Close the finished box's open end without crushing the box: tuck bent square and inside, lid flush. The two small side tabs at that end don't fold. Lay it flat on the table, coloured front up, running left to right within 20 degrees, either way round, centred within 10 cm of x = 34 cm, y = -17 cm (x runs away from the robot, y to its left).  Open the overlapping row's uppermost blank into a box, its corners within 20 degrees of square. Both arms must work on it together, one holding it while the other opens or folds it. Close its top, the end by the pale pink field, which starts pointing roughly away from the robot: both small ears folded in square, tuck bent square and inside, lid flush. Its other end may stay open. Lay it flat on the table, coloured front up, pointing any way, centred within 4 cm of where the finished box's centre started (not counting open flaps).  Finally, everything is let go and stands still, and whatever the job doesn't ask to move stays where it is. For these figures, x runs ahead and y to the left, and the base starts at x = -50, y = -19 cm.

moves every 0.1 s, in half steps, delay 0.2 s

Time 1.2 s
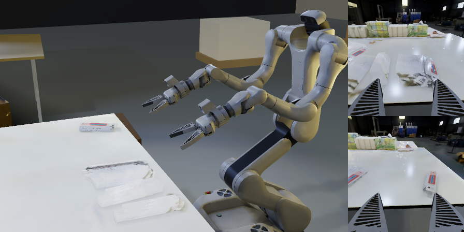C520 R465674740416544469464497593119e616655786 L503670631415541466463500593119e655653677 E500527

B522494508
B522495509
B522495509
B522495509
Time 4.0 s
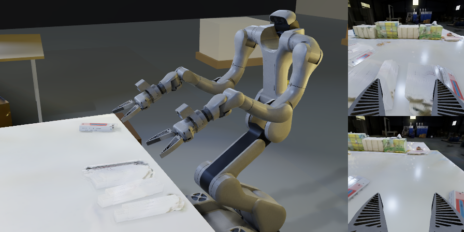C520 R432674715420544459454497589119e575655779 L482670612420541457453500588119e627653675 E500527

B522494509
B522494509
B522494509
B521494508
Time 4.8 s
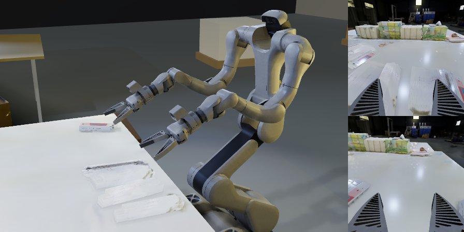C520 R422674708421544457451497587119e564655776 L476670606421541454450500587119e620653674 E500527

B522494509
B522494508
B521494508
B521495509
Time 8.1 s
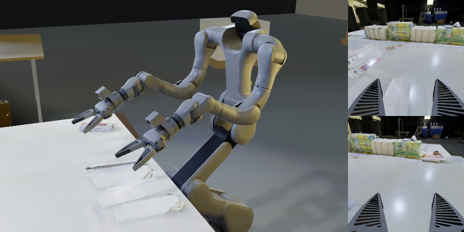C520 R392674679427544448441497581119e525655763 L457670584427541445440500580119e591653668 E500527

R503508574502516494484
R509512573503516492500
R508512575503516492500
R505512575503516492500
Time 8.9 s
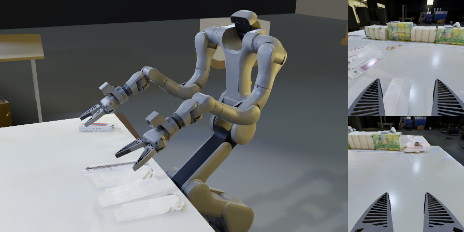C520 R393676704422551464458499591082e530656763 L457670584427541445440500580119e591653668 E500527

R505516575504518491500
R505514571503518492500
R504514572503518492500
R506520574503518492500
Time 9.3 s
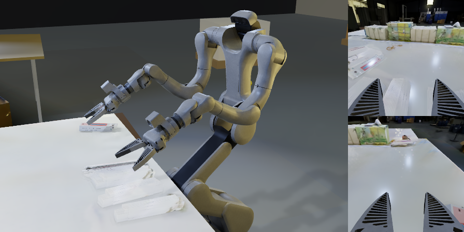C520 R394679719421557475469498595082e532656762 L457670584427541445440500580119e591653668 E500527

R506518574503518492500
R507520572504520491500
R507522572504520491500
R504518562503518492500
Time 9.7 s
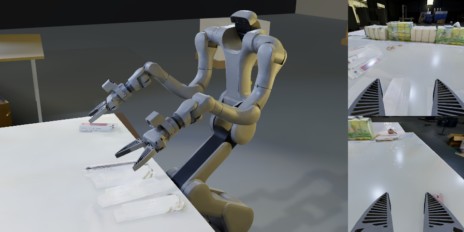C520 R395683734422562487481498598082e533655760 L457670584427541445440500580119e591653668 E500527

R503510540502512494500
R504508525499508494500
R505512524499508494500e503478462
R505512524499508494500
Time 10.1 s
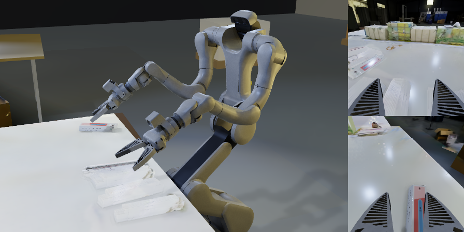C520 R395686746424565498493495600082e535653755 L457670584427541445440500580119e591653668 E500527

R503510517501506496500
R501508516501506496500
R502508514
R501504508500504497500
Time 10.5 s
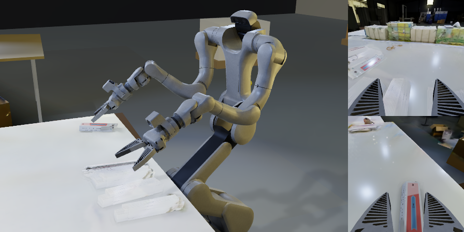C520 R396688751426567502498495600082e535650750 L457670584427541445440500580119e591653668 E500527

R502506514
R502506511501504498500
R501506516
R501504513501504498500
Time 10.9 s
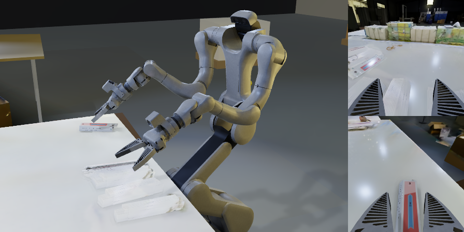C520 R396689753427568504500495600082e534648748 L457670584427541445440500580119e591653668 E500527

R500500510
R499500504
R500500503
R502500504
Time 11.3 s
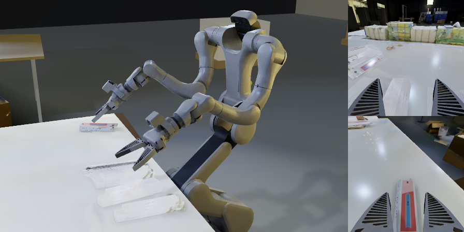C520 R396690755428569505502494600082e534648748 L457670584427541445440500580119e591653668 E500527

R501500506
R499500504
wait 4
R480522500499500494495
R464540499499500492495
R464528489497498493500
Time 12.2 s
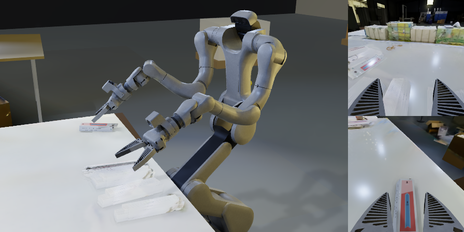C520 R396691756428570506503494600082e533648747 L457670584427541445440500580119e591653668 E500527

R468520486
R470520490497498498500
R474520491
R477512491
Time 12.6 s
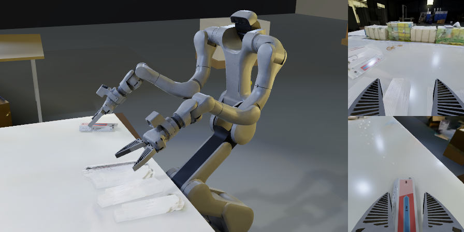C520 R390698756432573506503494600078e526646747 L457670584427541445440500580119e591653668 E500527

R481510491
R485510494
R486508495
R487506493
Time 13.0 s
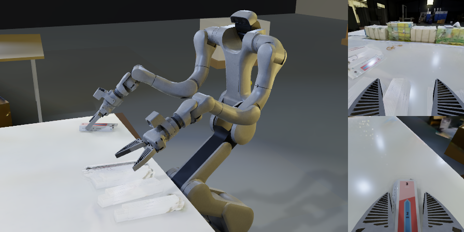C520 R386702756433574506502494600078e523645747 L457670584427541445440500580119e591653668 E500527

R487506493
R492502494e492504511
R495500494500498500495e495504511
R498500499501498498495
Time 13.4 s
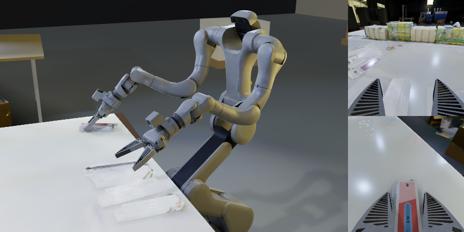C520 R384703756432574505502495600078e522644748 L457670584427541445440500580119e591653668 E500527

R501500496500498500490
R499498492499498502490
R499498492499500502490
R499498494500500500490
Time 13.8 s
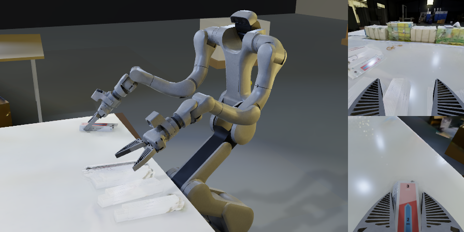C520 R384704756433574506502494600066e521645749 L457670584427541445440500580119e591653668 E500527

R500500497500500500490
R501500498500500500490
R500500500500500500490
R500500500500500500495
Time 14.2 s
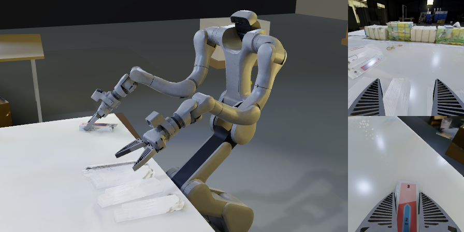C520 R384703755432574505502494600055e521645749 L457670584427541445440500580119e591653668 E500527

R500500500500500500495
R500496500500500500495
R500492500500500500505
R500494500
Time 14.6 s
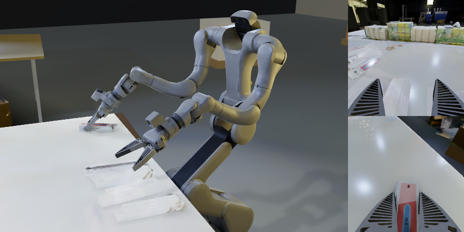C520 R384703755432574505502494600055e521645749 L457670584427541445440500580119e591653668 E500527

R500494500
hold
hold
hold
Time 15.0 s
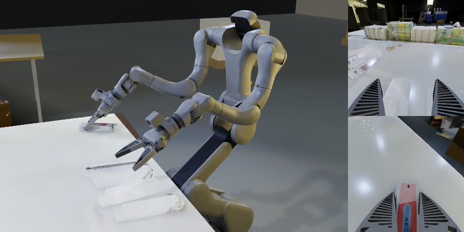C520 R384703755432574505502495600055e521645749 L457670584427541445440500580119e592653668 E500527

hold
R500482500494496501500 L510500520499502502460
R500466500490494500500 L521500540500502503460
R504466495480488500500 L525504550500504503460
R505468486470482500500 L526508553500504503460
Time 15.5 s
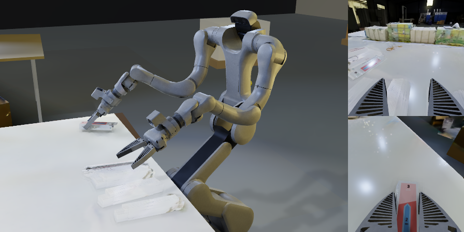C520 R384700755432574502500497600055e520645749 L458668585426539445440500580087e593654669 E500527

R510470490469482502500 L527508554500504503461
R513466465464480501500 L526508556500504503485
R516464455464480501500 L526508553500504503500
R519462450466480503500 L526508553499504504500
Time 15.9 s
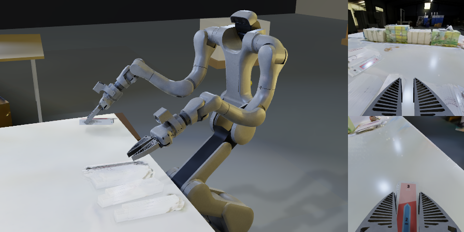C520 R385694751433571479487517598055e518646753 L462668595424537447442499582026e600659676 E500527

R522464449469482502500 L525506550499504504500
R525470449472484502500 L524506549499504504500
R517480466482490501500 L516504536
R518482461483490500500 L514504532500502503500
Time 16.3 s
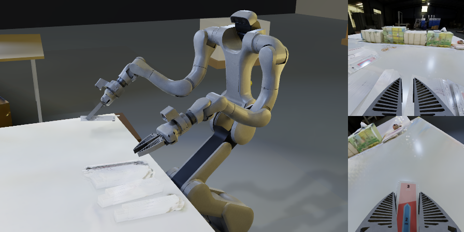C520 R390686739437562453473539588055e516646754 L467668605422535448445498583025e607662682 E500527

R523476448478486499500 L515500533500504503500
R526476444477486501500 L517502535
R524476443479488502500 L516502536500504503500
R526476437480488500500 L516502536499504504500
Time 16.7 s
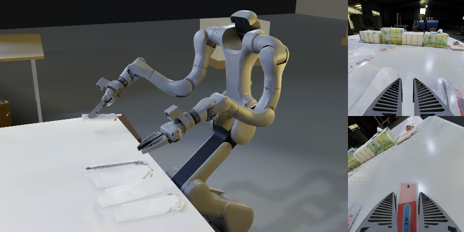C520 R394681730441554440466551579055e516647755 L470668611420533450446498584025e612663686 E500527

R527476436480488500500 L515502538
R518486461487492501500e507508507 L508502526
R518484459487492501500e509510509 L511500523500502503500
R524486450486492499500 L514500528499504504500
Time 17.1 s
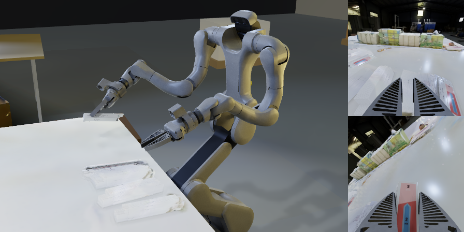C520 R399675717446545428459561568055e518646753 L473668617418531451448497585025e618664690 E500527

R529482440483490500500 L516502536499504504500
R519488460487492501500 L509502529
R518486459487492501500 L508502526500502503500
R523482445486492499500 L512498528499504504500
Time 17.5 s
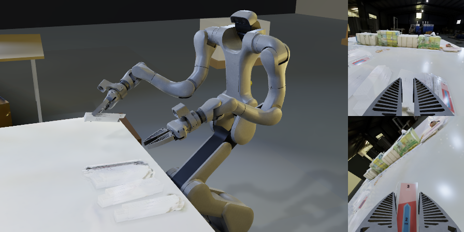C520 R403672708451537421455567560055e519647752 L475668622417529453449496586025e622664693 E500527

R528476431484490501500e515504496 L514500535499504504500
R518482454489494502500e513508507 L510502527
R517496466493496500500 L508502526500504503500
R524488450487492501500 L510498530499504504500
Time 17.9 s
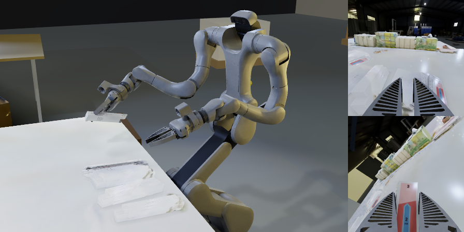C520 R407667696456529415452572550055e521646751 L477668627415527454451496587025e627664696 E500527

R528480434484490501500 L512500538499504504500
R517484456490494500500 L509502529
R519482454490494500500e510502497 L508502526499504504500
R525478442486492502500e513502499 L510498530498504506500
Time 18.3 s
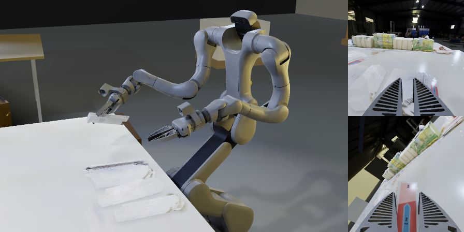C520 R411665687459523412450575543055e524646749 L479668632414525456453495588025e631663699 E500527

R527486438487492501500 L512502538499506504500
R519492460491494499500 L508504526
R520486455490494500500 L506500526499504504500
R522480442487494501500 L505498534500506507500
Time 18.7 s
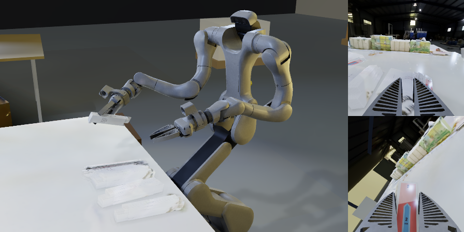C520 R416662677464515408447578534055e526646747 L480668637412522458456495589025e636662701 E500527

R529476430484492501500e513504499 L508504540500508507500
R520482452492494501500e507512510 L506506529499506504500
R515500466496496499500 L503506527499506504500
R521490451490494500500 L499504529500508507500
